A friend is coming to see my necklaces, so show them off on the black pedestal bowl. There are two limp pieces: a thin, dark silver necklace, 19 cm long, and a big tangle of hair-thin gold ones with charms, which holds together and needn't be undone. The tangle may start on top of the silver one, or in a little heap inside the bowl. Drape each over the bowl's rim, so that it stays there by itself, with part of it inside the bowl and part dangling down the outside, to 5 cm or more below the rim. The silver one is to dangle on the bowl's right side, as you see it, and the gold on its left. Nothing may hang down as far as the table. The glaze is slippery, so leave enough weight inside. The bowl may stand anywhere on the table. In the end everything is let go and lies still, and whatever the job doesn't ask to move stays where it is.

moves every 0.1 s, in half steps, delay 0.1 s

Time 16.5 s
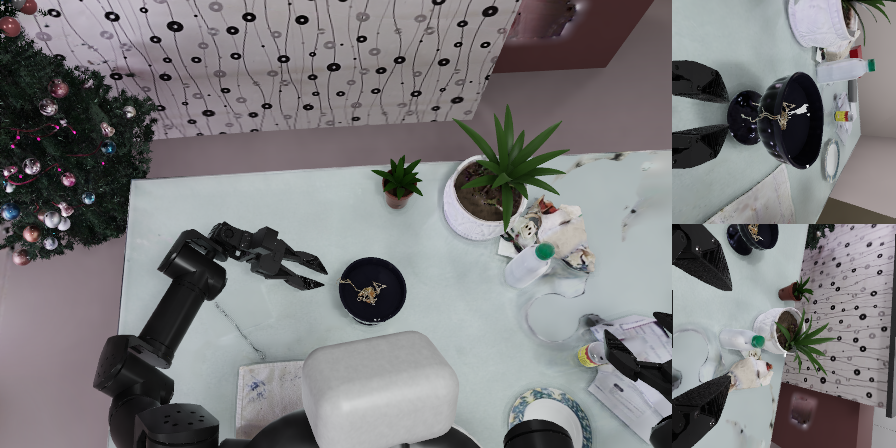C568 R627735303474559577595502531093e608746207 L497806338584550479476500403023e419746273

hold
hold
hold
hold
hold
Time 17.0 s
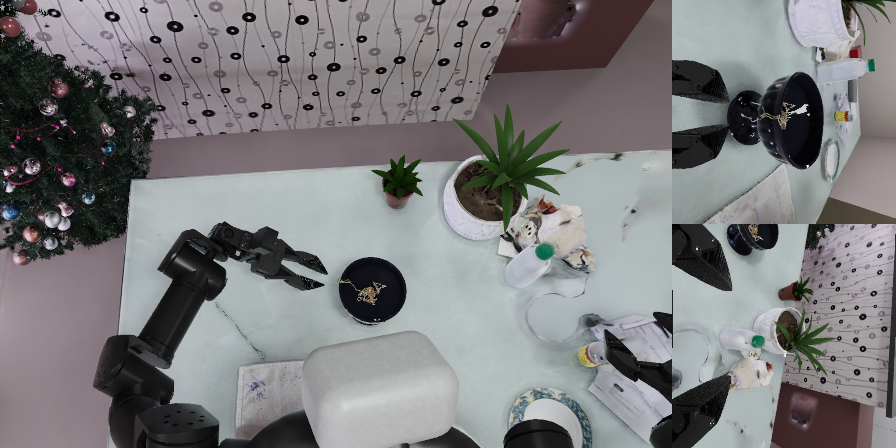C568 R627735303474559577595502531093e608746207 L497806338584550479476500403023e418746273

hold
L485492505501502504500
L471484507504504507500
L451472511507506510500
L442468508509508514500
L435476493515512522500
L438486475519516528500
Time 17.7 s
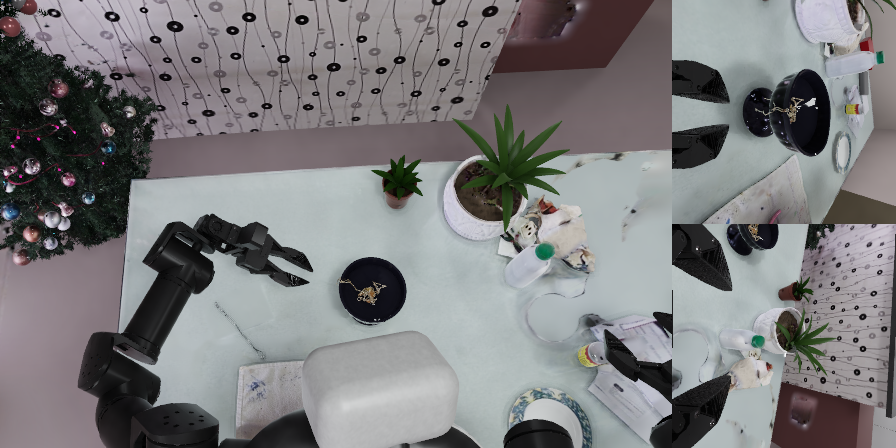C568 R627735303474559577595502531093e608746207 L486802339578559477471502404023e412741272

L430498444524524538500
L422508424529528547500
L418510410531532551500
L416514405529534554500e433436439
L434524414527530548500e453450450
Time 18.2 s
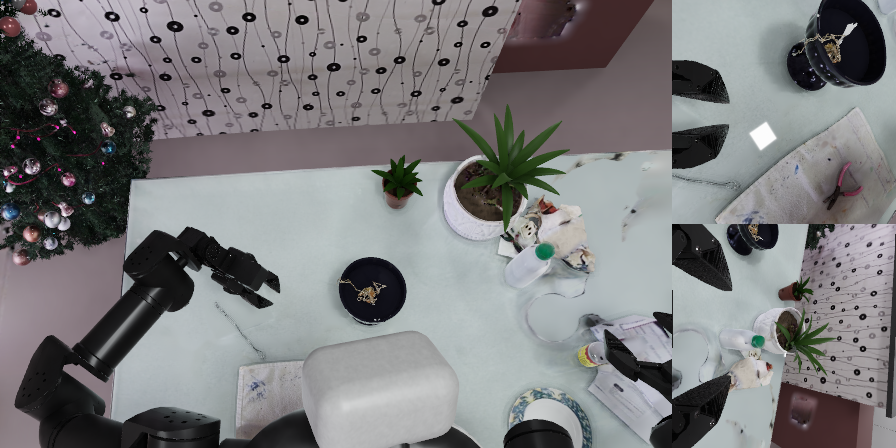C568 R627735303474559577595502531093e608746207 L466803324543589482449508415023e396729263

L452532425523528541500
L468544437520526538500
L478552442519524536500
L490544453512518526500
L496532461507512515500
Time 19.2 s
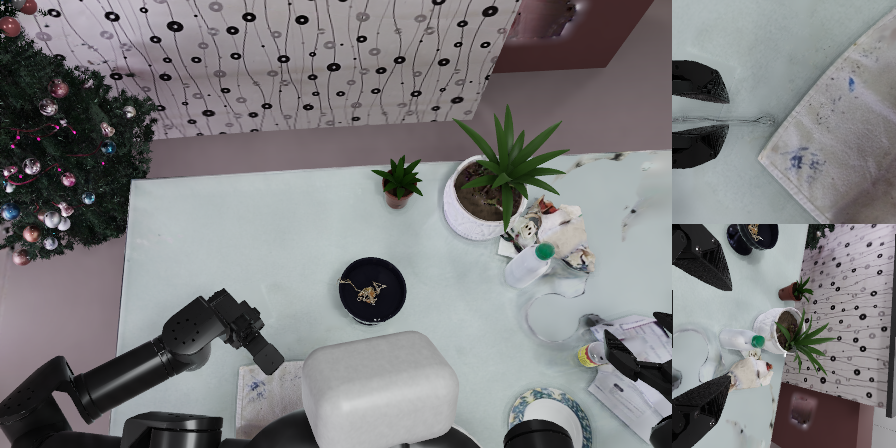C568 R627735303474559577595502531093e608746207 L453816307500600500427500432023e390725253

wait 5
L503516489500498500500
L504532478499496498500
L505542469497494499500
L501540475498494501500
L503532482
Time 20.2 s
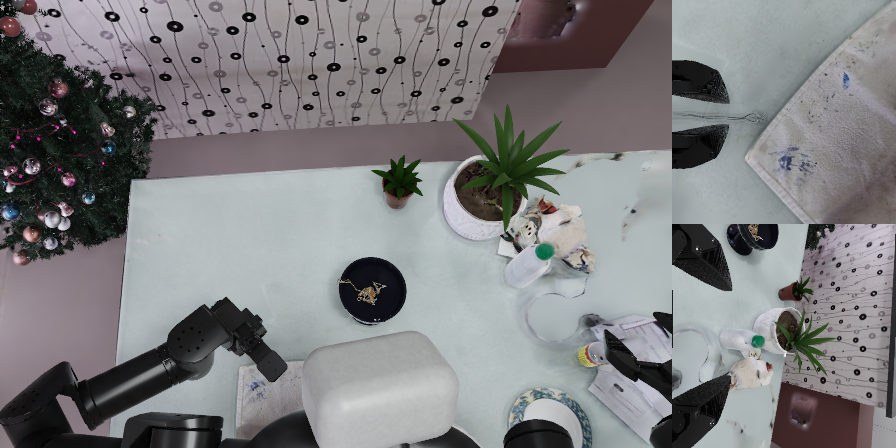C568 R627735303474559577595502531093e608746207 L455821304500600501429501430023e391727252

L499524490
L497520497
L496520499
L497514499
L497506499
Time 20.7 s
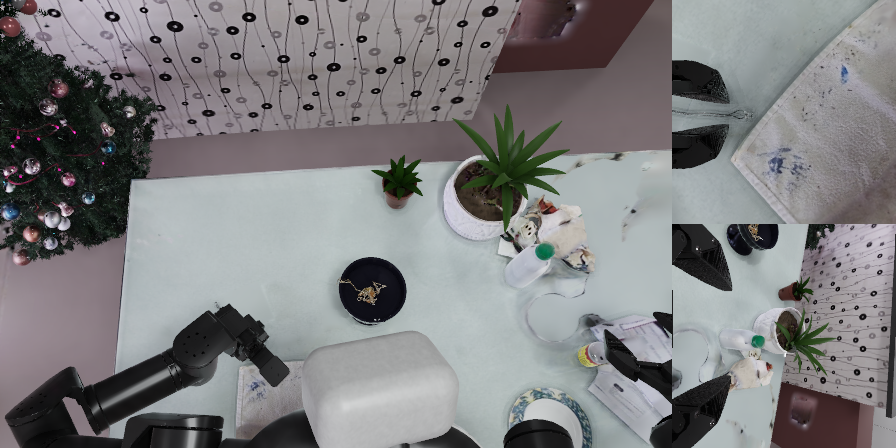C568 R627735303474559577595502531093e608746207 L455826302501600500429501429023e392729251

L497506499
L497506499
L497506499
L497506499
L497506499
L497504499
L497504499
L497506499
L497506499
L497506499
L497504499
L497504499500500500476
L497506499500500500476
L497506499500500500483
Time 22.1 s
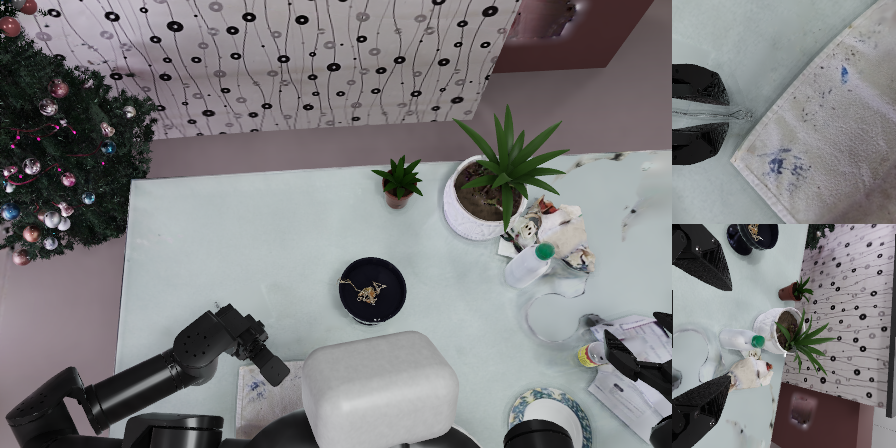C568 R627735303474559577595502531093e608746207 L455826302501600500429501430011e392729251

L495502497
L495500497
L495500497
hold
hold
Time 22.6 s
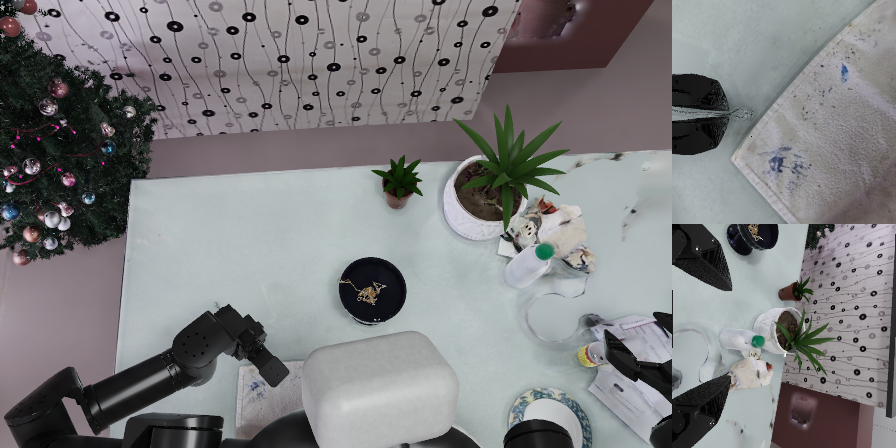C568 R627735303474559577595502531093e608746207 L455826302501600500429501430004e392728251

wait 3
L497484503500500500508
L495468506
L491448513497496497500
L487440519496494493500
L477420532493490485500
L471406536490488480500
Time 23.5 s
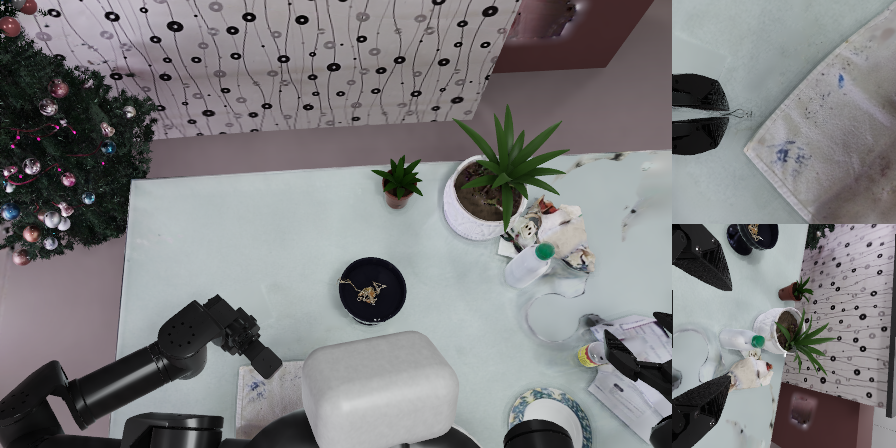C568 R627735303474559577595502531093e608746207 L453816302506600495432500427005e388721252

L465394549490486480500
L467394548489484478500
L484394549489484478500
L498394547488484481500
L533398540490486480500
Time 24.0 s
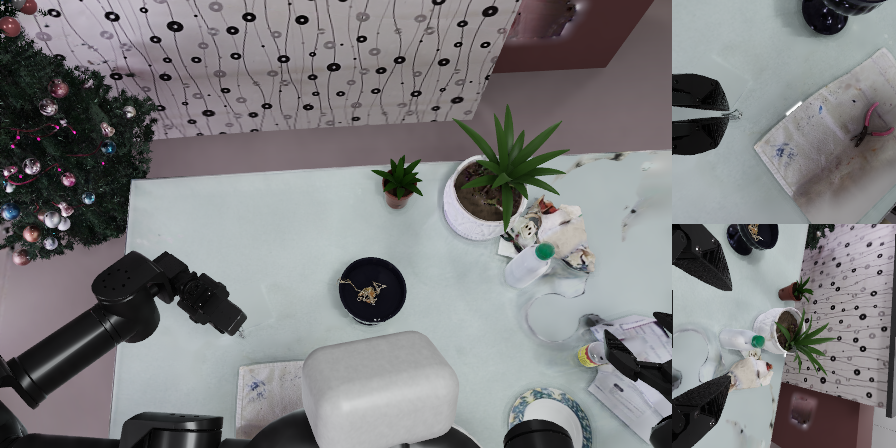C568 R627735303474559577595502531093e608746207 L450790310528595483442503418005e383704254

L554402540493488483500
L577404533492490481500e523568526
L587402532494492481500e531572539
L594402532494492479500
L591402530492492481500
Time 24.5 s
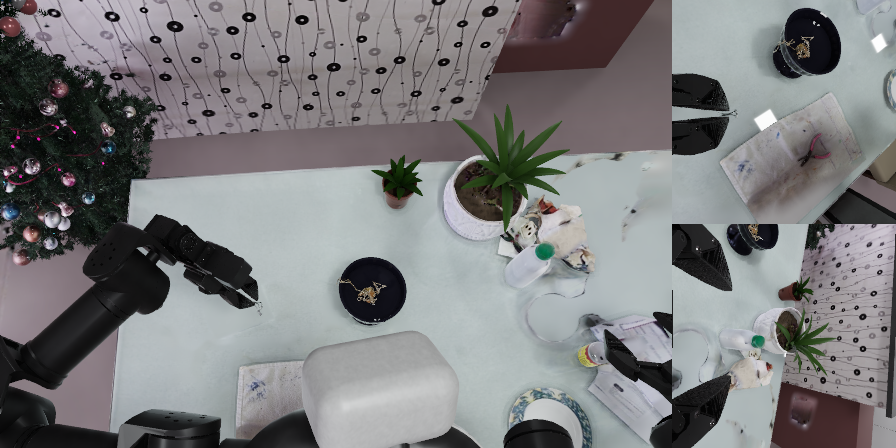C568 R627735303474559577595502531093e608746207 L464767317544587478452502412005e387713261

L598414526492490481500
L604422524492490481500e544518574
L604442518493496485500e546508576
L598460520498498492500
L601478517498500494500
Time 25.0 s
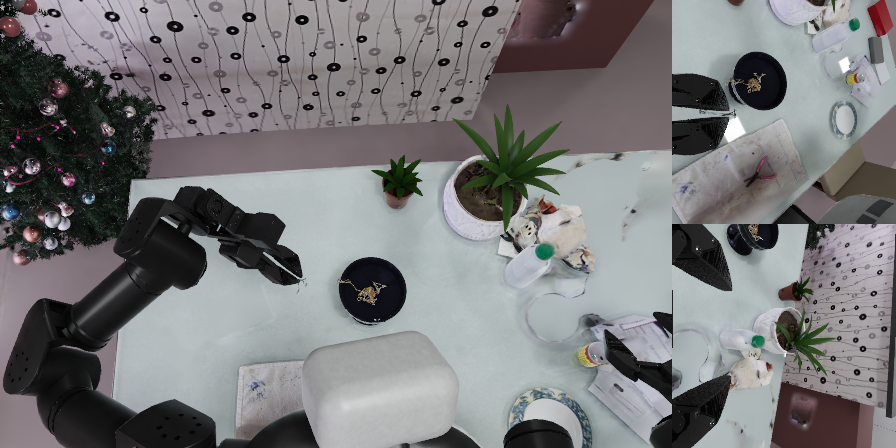C568 R627735303474559577595502531093e608746207 L488749323557578476460500408005e398720278

L605486514498500494500
L606494511e564504564
L605496509499500496500e564500560
L595498508499500496500
L590498508497498497500
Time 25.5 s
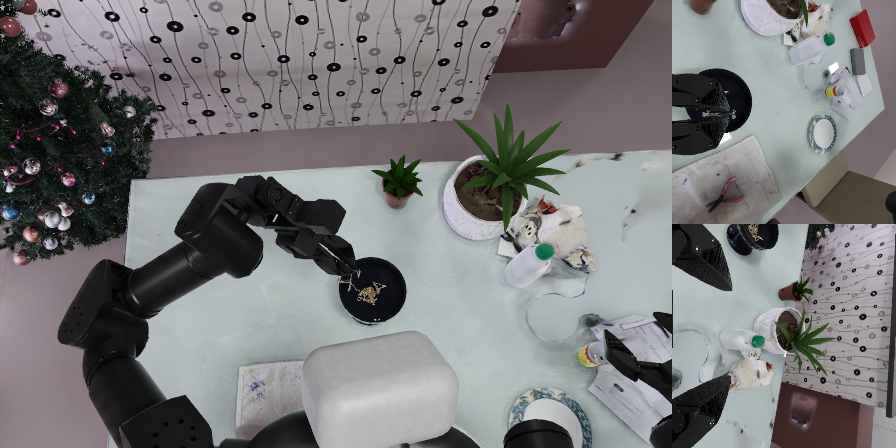C568 R627735303474559577595502531093e608746207 L514747326561576475462500408005e414723293

L567498507
L549498504
L523498506
L509498501
hold
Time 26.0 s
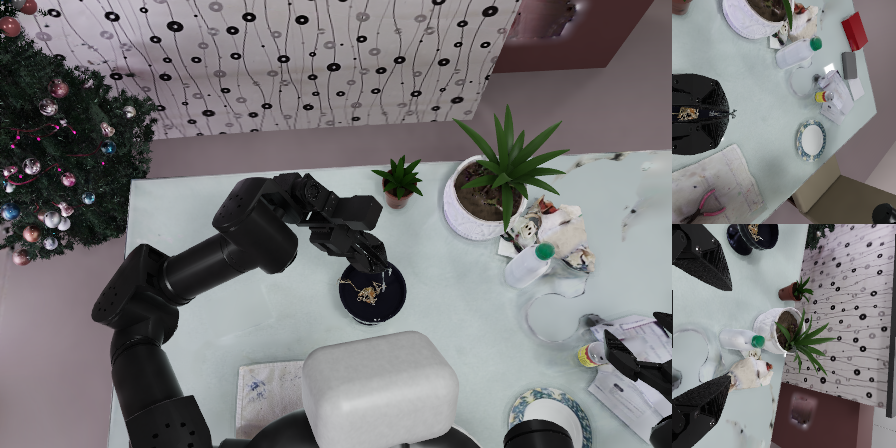C568 R627735303474559577595502531093e608746207 L526747327562575475462500407005e424724299

hold
hold
hold
hold
hold
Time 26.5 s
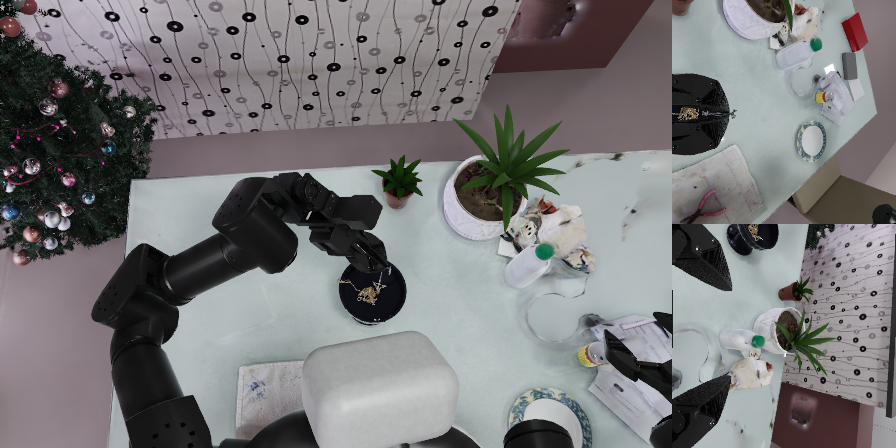C568 R627735303474559577595502531093e608746207 L526746327562575475463500407005e424724299

hold
hold
hold
hold
hold
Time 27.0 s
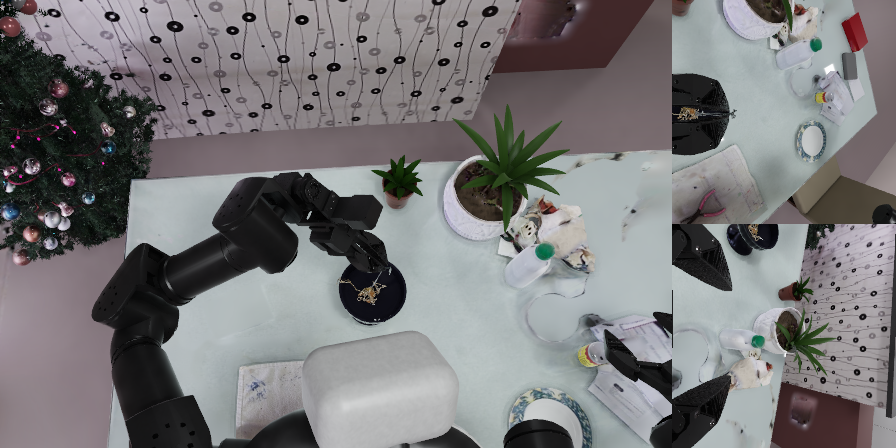C568 R627735303474559577595502531093e608746207 L526746328562575475463500407005e424724300

hold
hold
hold
hold
hold
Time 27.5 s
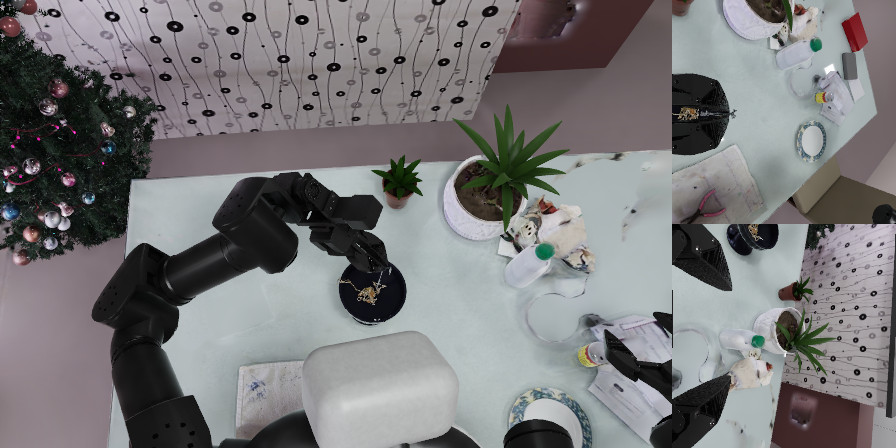C568 R627735303474559577595502531093e608746207 L526746328562575475463500407005e424724300

hold
hold
hold
hold
hold
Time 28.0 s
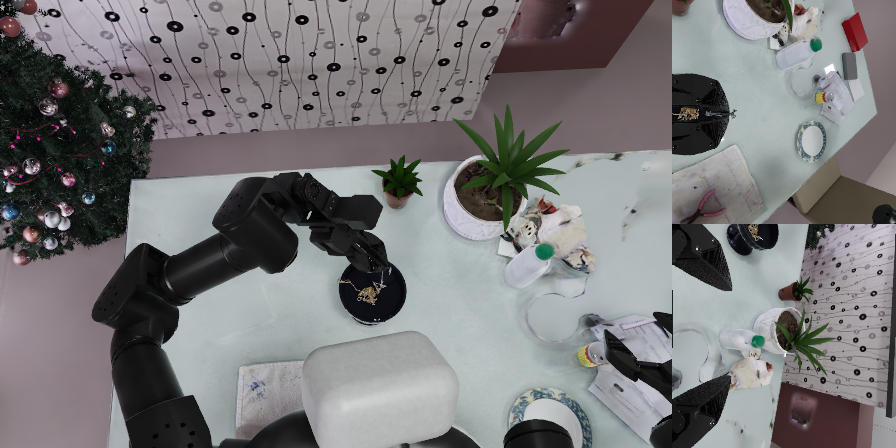C568 R627735303474559577595502531093e608746207 L526746328562575475463500407005e424724300

hold
hold
hold
hold
hold
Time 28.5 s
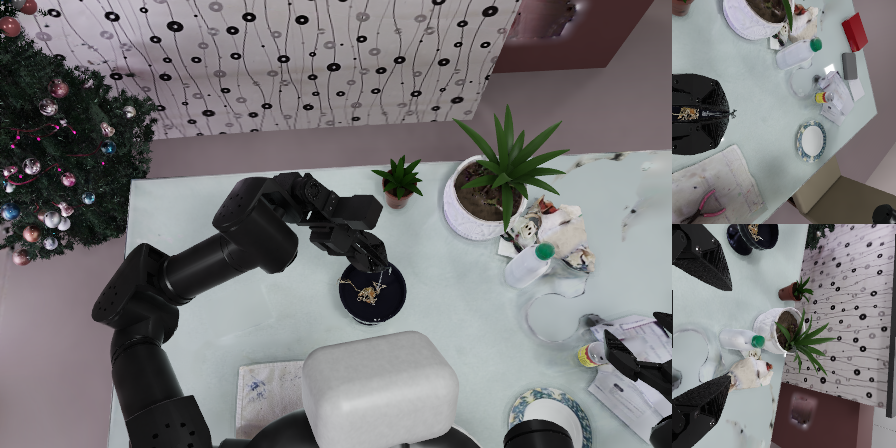C568 R627735303474559577595502531093e608746207 L526746328562575475463500407005e424724300

hold
hold
hold
hold
hold
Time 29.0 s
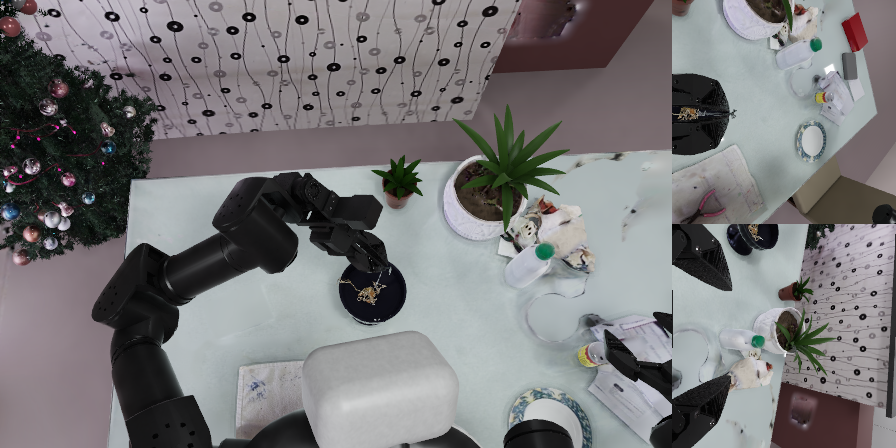C568 R627735303474559577595502531093e608746207 L526746328562575475463500407005e424724299

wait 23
L501520502
L503538501
L502570499501500504500
L502586499502500506500
L505596494500500508500
L507594496502500508500
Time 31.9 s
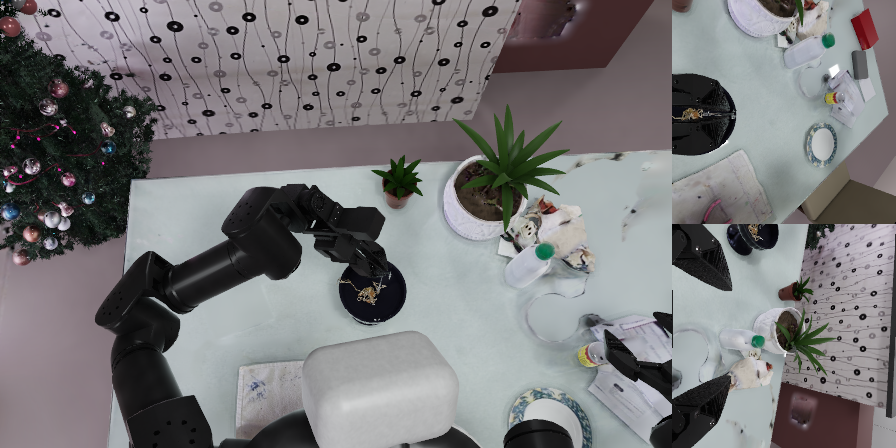C568 R627735303474559577595502531093e608746207 L527760328560577477462501407005e424728297

L520578490502500508500
L531562484500500508500
L544550480500502508500
L548544481502502508500
L550538480504500507500
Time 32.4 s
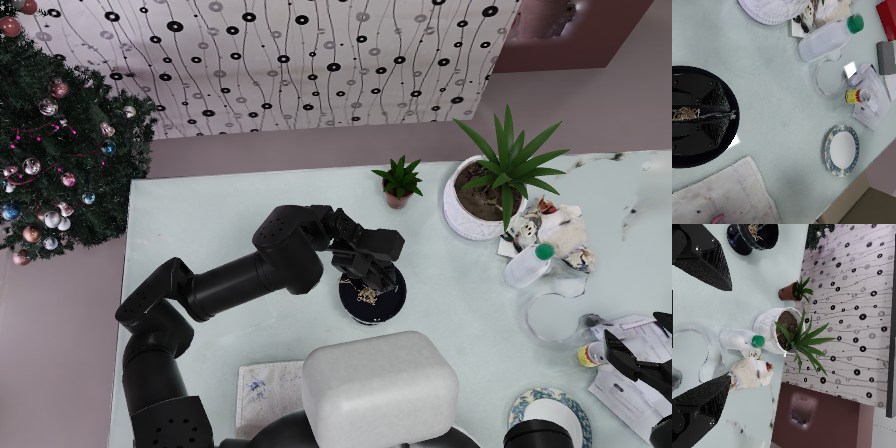C568 R627735303474559577595502531093e608746207 L534776326554581479463500407005e430733296

L548538481502500508500
L548536481502502508500
L547534483503500510500e556512506
L543532485506500513500e559506509
L540532481505502517500
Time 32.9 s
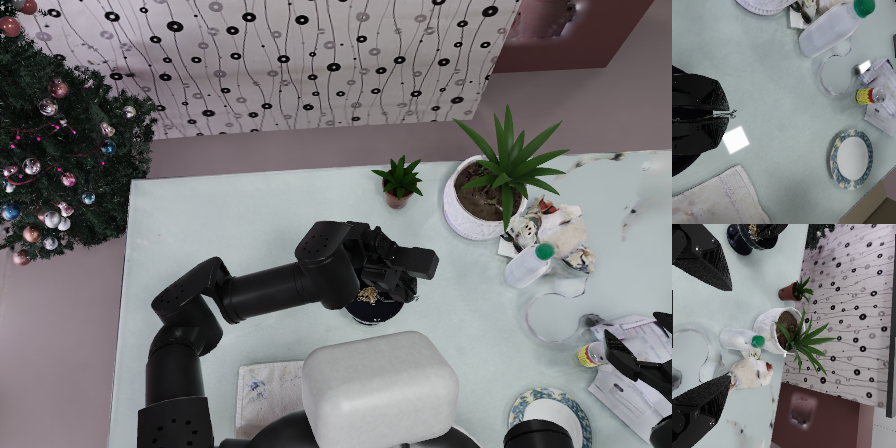C568 R627735303474559577595502531093e608746207 L545785323548586482463501407005e442735298

L526538488508502519500
L517544493507502517500
L501546497505500515500
L494540502505500515500
L493522504505500509500
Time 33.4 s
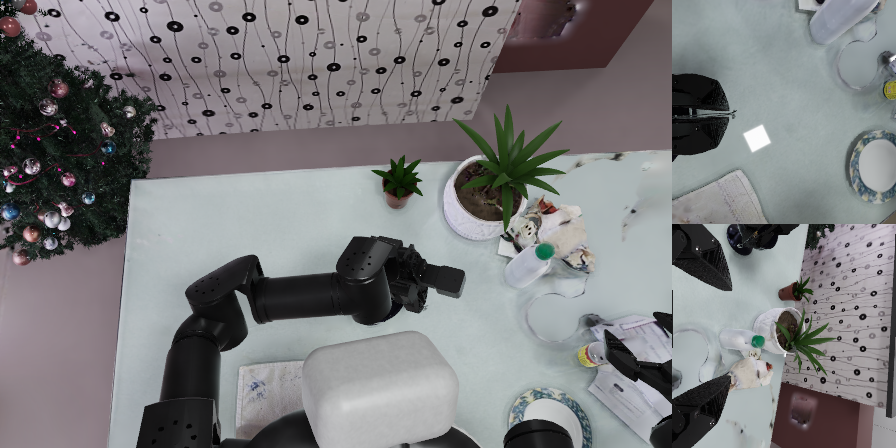C568 R627735303474559577595502531093e608746207 L550795321535593486462500407005e453734301

L498508501
hold
hold
hold
hold
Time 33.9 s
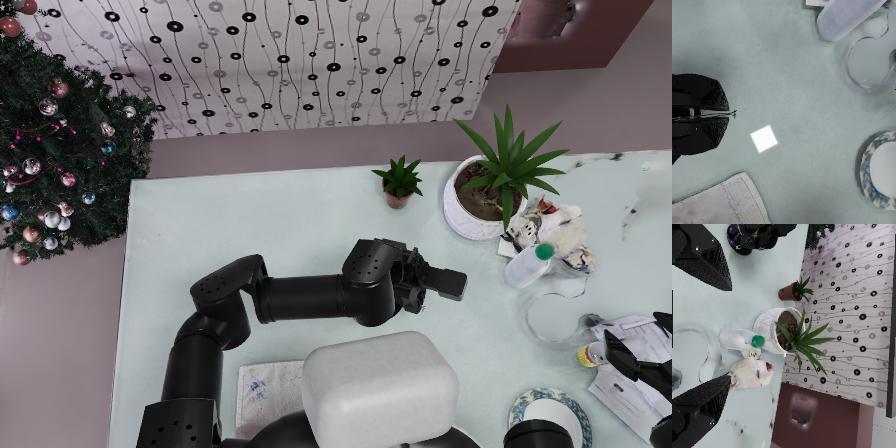C568 R627735303474559577595502531093e608746207 L549797321532594487462500407005e455734301

hold
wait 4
L500500500500500500522
L500500500500500500522
L500500500500500500518
L500500500500500500507
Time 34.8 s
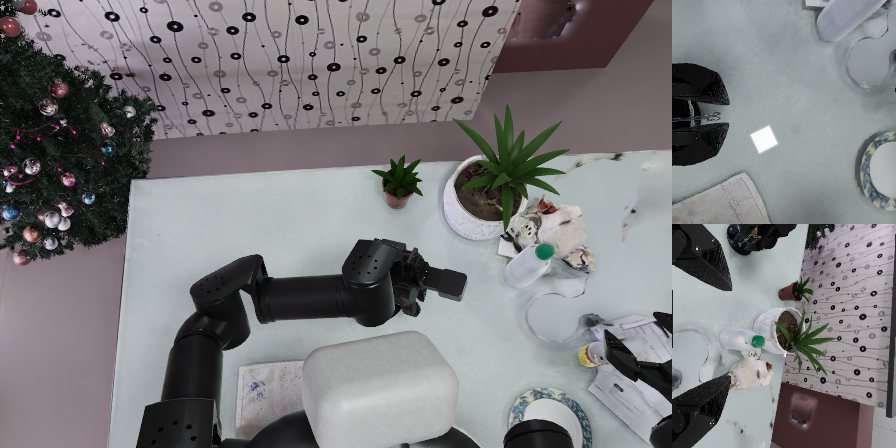C568 R627735303474559577595502531093e608746207 L549797321532594488462501407021e455734301

hold
hold
hold
hold
L502482499
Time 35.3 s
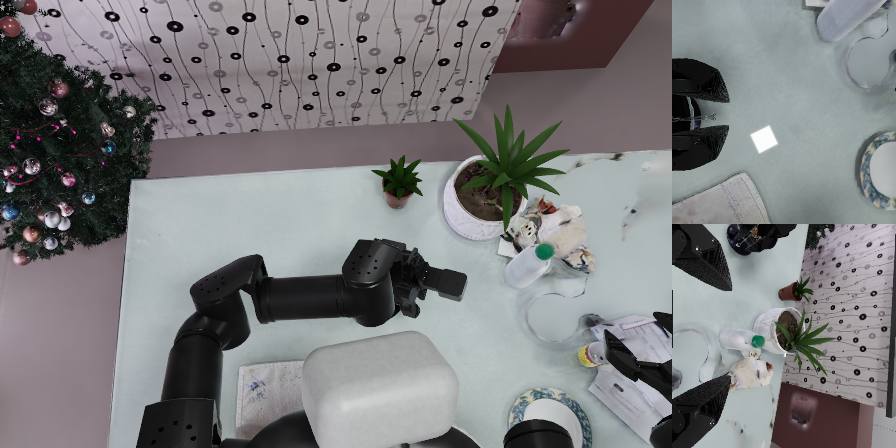C568 R627735303474559577595502531093e608746207 L549797321532594488462501407025e455734301

L502464499
L502444499
L502434499499498496500
L491424505499492490500
L478418509499488484500
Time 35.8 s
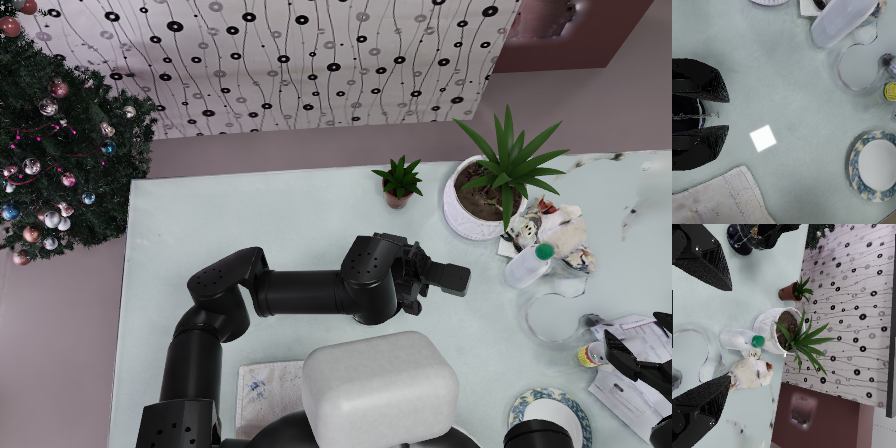C568 R627735303474559577595502531093e608746207 L549786321534593488464501407025e453731303

L461428508499486482500
L451444505499488482500
L424466505498484480500
L402480507497480476500
L376498507494478475500
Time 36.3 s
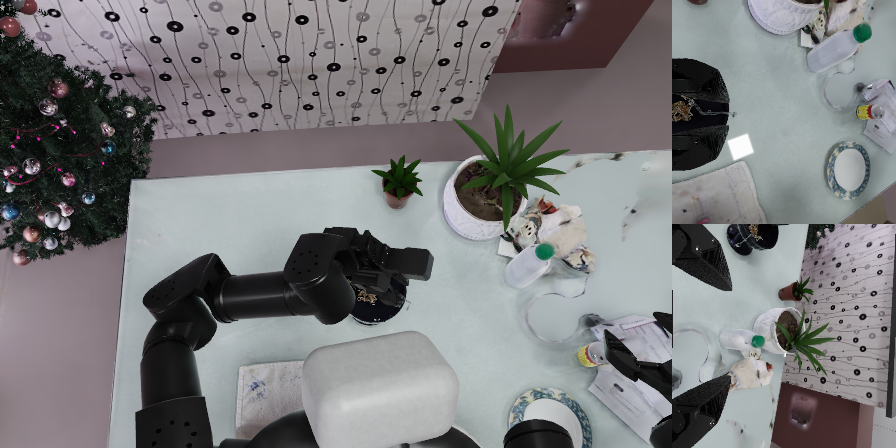C568 R627735303474559577595502531093e608746207 L535772323550586492476505403025e436733297

L364508507496478472500
L356514509496476474500
L352516510495476476500
L353516512497476476500
L350518515497474476500e443492344
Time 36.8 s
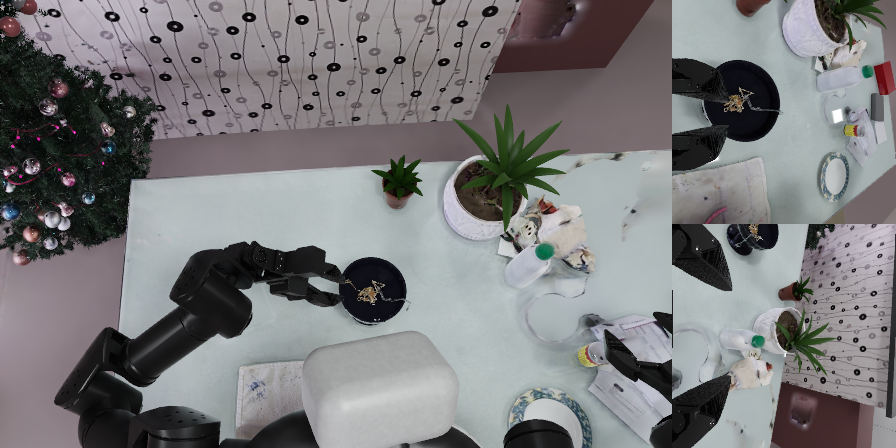C568 R627735303474559577595502531093e608746207 L504774324570572500494505400025e407741264

L350520515495474476500e470494361
L355520511493474477500
L375516509494478481500
L396514509497482484500
L429508507498488488500
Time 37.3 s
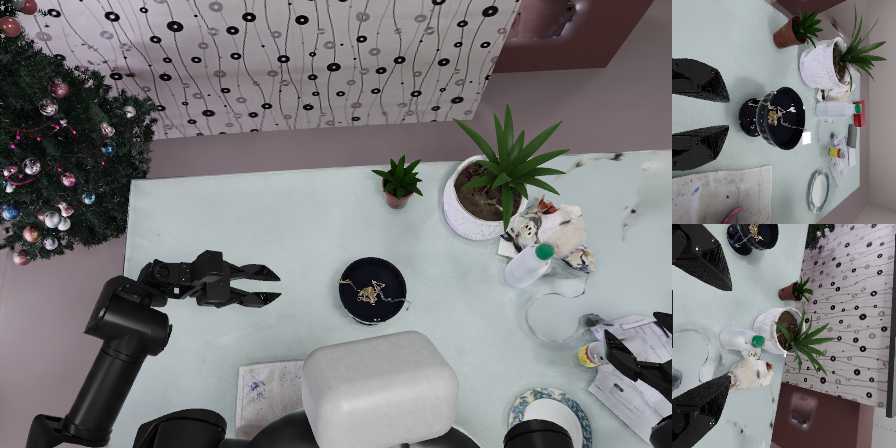C568 R627735303474559577595502531093e608746207 L472777326582557511512502401025e399739235

L451508505498490492500
L478502503499496496500
L492502500
hold
hold
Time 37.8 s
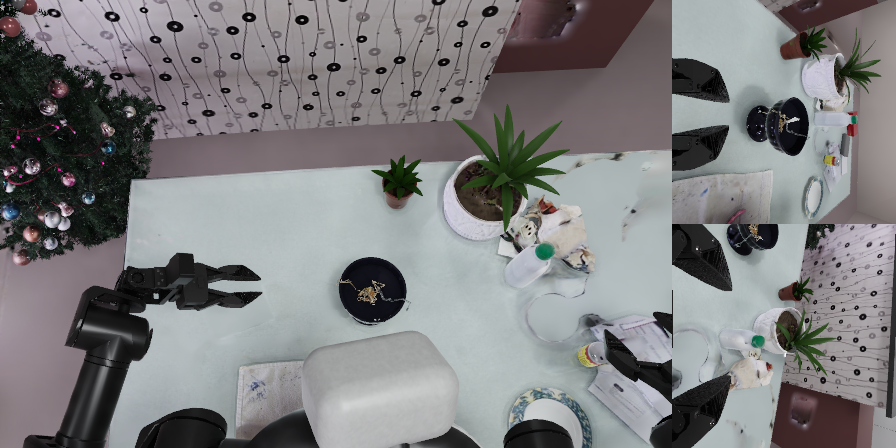C568 R627735303474559577595502531093e608746207 L464778327583553515517500401025e400739231

hold
hold
hold
hold
hold
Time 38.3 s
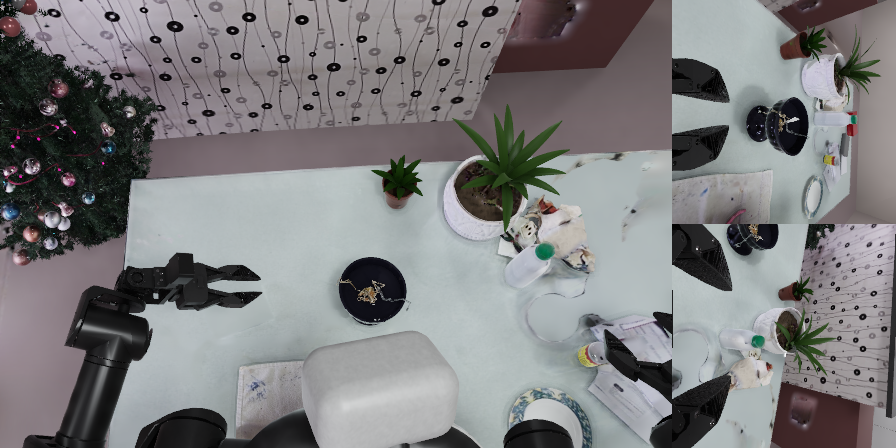C568 R627735303474559577595502531093e608746207 L463778327583553515517500401025e400739231

hold
hold
hold
hold
hold
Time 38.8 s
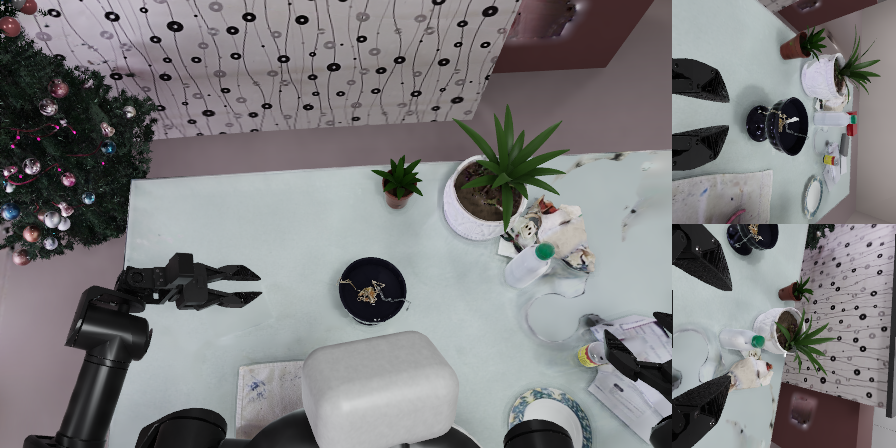C568 R627735303474559577595502531093e608746207 L463778327584553515517500401025e400739231

done
